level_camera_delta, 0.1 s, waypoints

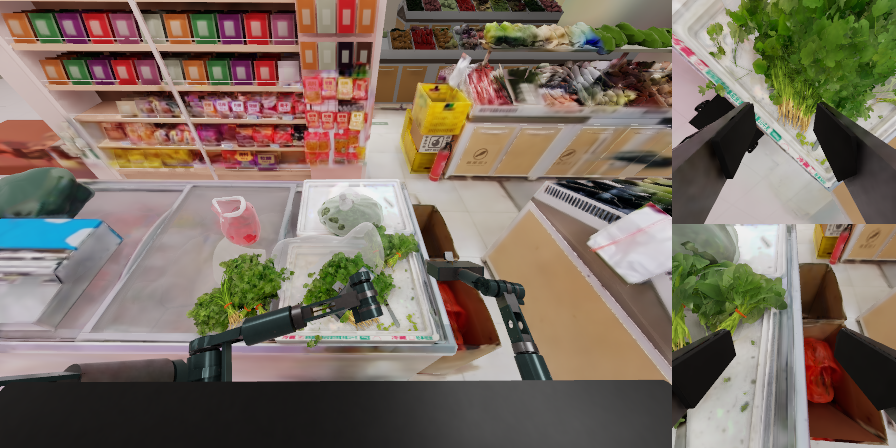R 403 763 479, -1 70 71, 100 0 2, 80. L 36 719 306, -6 97 24, 66 -14 73, 47. Base. Camera 926, 0 75 66, 100 0 0

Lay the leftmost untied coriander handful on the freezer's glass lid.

R500513500500500500500 L499515500500500500499 B499501501
